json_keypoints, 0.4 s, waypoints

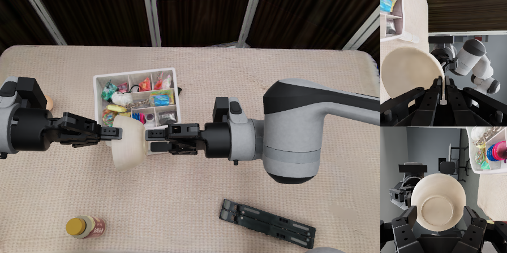R 322 58 303, -4 100 0, 0 0 -100, 70. L 315 128 364, 4 -97 -24, 0 -24 97, 4. Camera 147 -21 841, 36 1 -93, 2 -100 0
{"right": {"points": [327.6, -62.1, 302.4, 322.2, 57.6, 347.7, 322.5, 57.9, 257.8]}, "left": {"points": [310.1, 244.5, 392.8, 315.4, 125.2, 375.8, 315.4, 130.9, 352.5]}}

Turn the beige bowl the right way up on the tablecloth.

{"right": {"points": [376.3, -177.9, 335.0, 373.5, -49.8, 336.3, 374.7, -80.4, 251.9]}, "left": {"points": [302.2, 255.4, 402.5, 307.0, 143.9, 357.3, 306.8, 152.9, 339.4]}}
